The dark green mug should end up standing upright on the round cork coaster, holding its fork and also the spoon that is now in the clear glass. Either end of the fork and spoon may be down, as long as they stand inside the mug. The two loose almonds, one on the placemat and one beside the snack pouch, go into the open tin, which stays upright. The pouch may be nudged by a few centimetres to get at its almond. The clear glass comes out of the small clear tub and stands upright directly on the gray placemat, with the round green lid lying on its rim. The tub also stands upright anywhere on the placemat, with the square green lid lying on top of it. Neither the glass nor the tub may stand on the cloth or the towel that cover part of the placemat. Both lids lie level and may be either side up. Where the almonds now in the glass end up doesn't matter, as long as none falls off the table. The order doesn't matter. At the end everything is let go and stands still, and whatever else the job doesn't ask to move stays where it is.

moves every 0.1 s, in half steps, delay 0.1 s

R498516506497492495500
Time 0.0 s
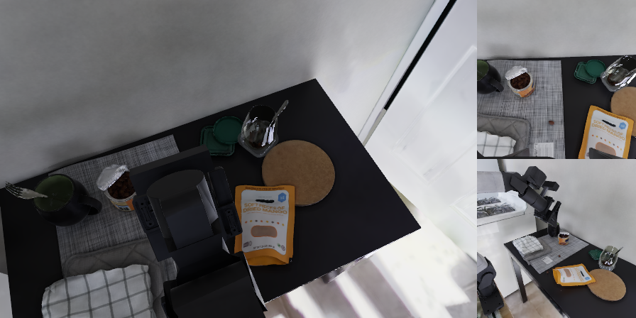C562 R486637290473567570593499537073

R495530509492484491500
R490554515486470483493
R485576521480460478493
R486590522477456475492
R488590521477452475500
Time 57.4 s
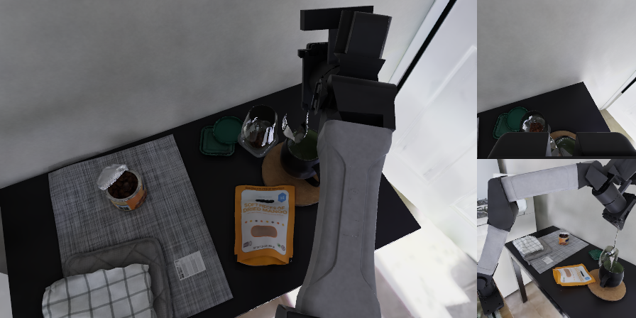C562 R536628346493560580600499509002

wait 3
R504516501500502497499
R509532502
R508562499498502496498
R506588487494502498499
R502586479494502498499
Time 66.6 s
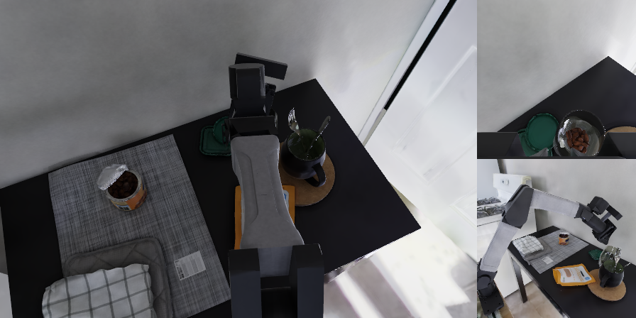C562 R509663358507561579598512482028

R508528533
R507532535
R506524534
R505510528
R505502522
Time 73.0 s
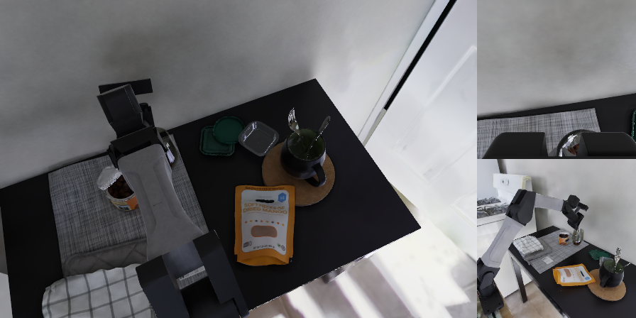C562 R447673346471569567595511530006

R480486512509496505495
R484490507507496504495
R486498501
R487500500
R488506495
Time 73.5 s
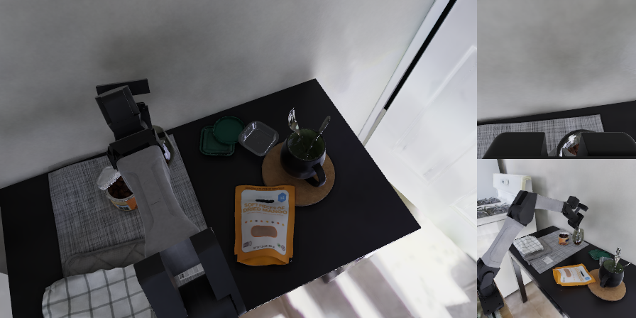C562 R446673348469565569594512531006

R490512494
R491518492
R492514491
R492508491
R492504491
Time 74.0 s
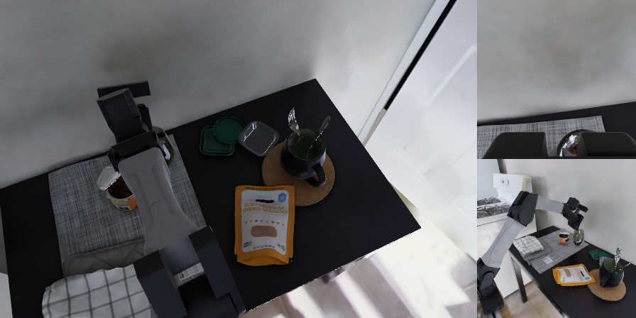C562 R445675348469565570594512531006

R494504492
R492504491
R495504490
R498502493
R500502494497500500517
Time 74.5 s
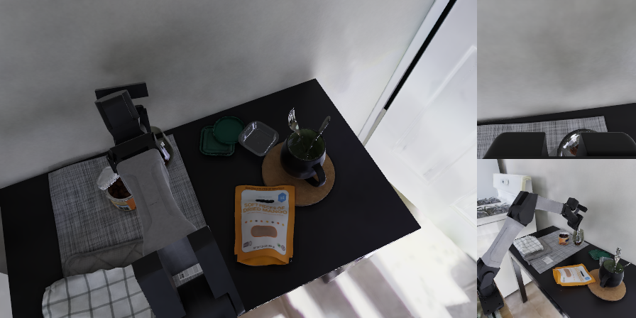C562 R444675348468564570594512532005

R502500494497500500518
R501500496497500500516
hold
R500492500
R500492503
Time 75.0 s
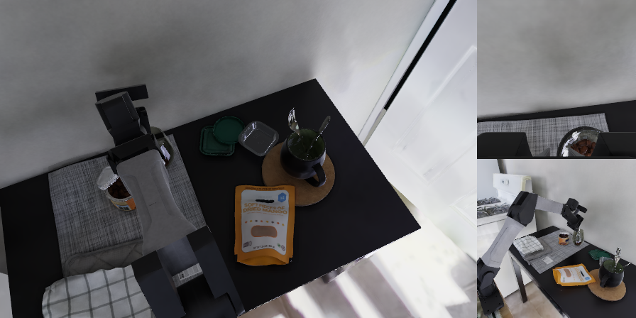C562 R444676347468566568594512532022

R500492503
R499492502
R500492503
R500492503
R500492503
R500492503
R500492503
R500492503
R500492503
R500492503
R500492503
R499492502
R499492502
R499492502
R499492502
R499476502504500501500
R499460504507500504500
R499424504513500506500
R499390504516500509500
R517378501518502507500
R535380506518502507500
R554412501512502502500
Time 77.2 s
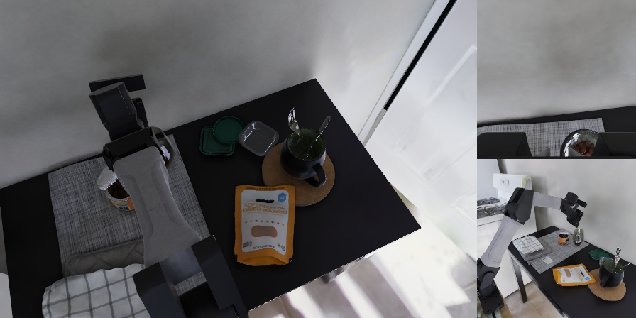C562 R445662346466560572593513533022

R577448499505502497500
R592484499501504490500
R596510492494502485500
R590532492492500485500
R586540494492498485500
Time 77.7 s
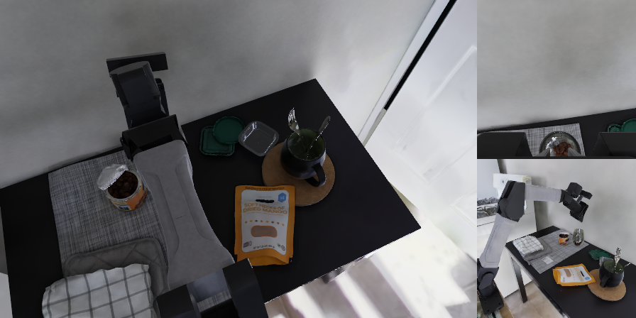C562 R460652347469559575595511530022

R580550502493498486500
R576556509496498486500
R566564514498498487500
R558572518496496489500
R551586520493496489500
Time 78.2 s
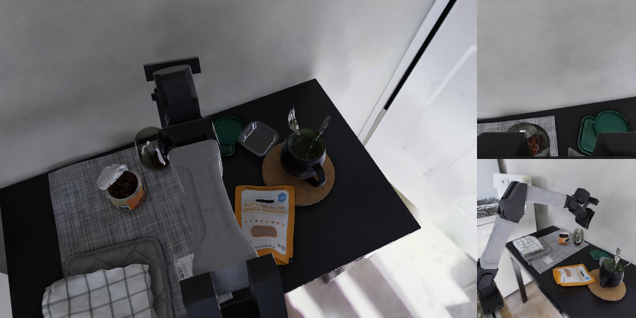C562 R473658350473561574595507529022

R547604522490498487500
R546630523486498486500
R546648520483498486500
R535626511483498489500
R535610508485498490500
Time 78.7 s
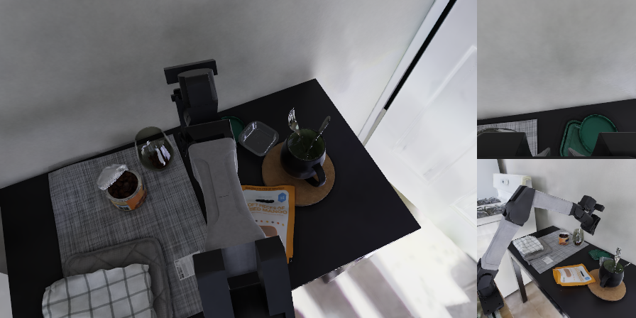C562 R481668357475561575596504529022

R532598509488498490500
R531598513489498491500
R526590509489500491500
R525580508491500492500
R522570511492500494500
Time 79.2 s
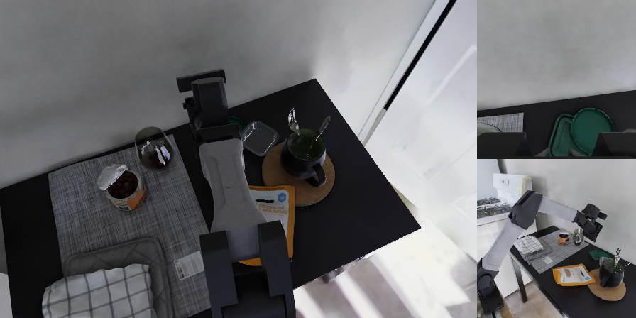C562 R484676358476564573596502529022

R522566511494500495500
R522566511494500495500
R521562512495500493500
R519560511495498493500
R519560511495498493500
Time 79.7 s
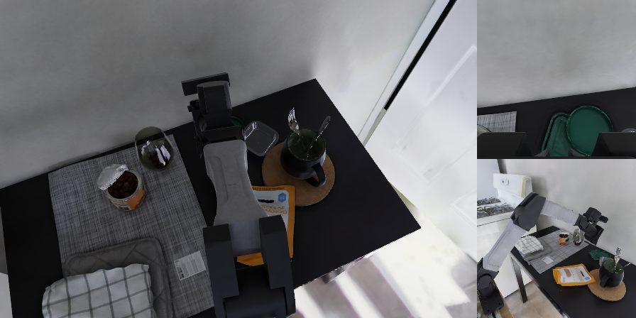C562 R486680359477565572596502529022

R519556511495500493500
R517548511494500495500
R514542509495500496500
R513540506495500496500
R513544503495500496500
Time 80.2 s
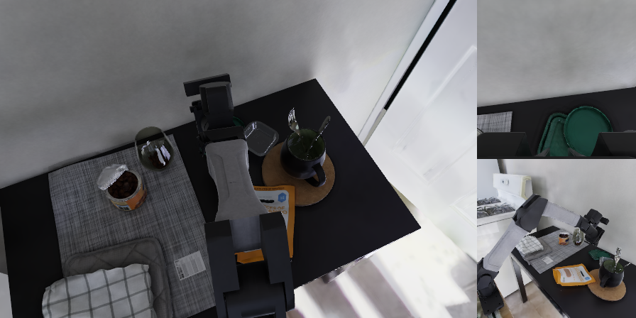C562 R487682360477565572596501529022

R513544503495500496500
R510540501495500496500
R506526500
R502510501
hold
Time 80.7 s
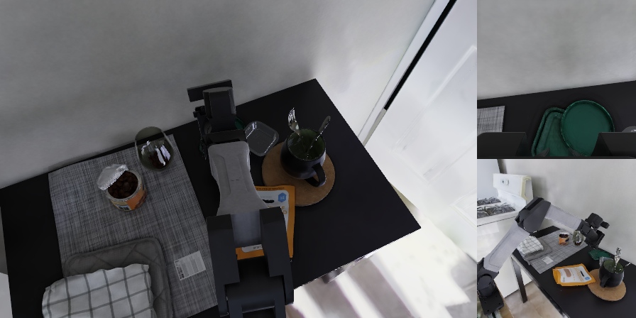C562 R489688360478567570596501529022

hold
hold
hold
R498508512
R496516520
R493532533
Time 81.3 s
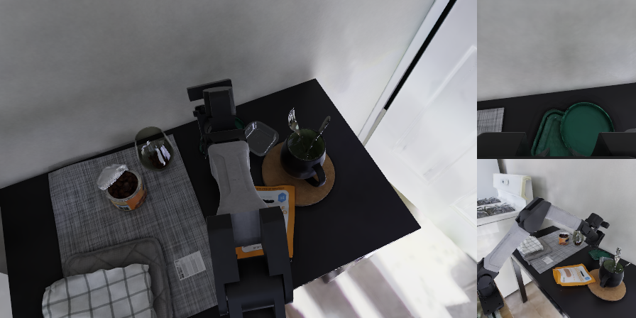C562 R488688363478566572596500529022

R489546538
R488550529
R490548518
R491534508
R492520506
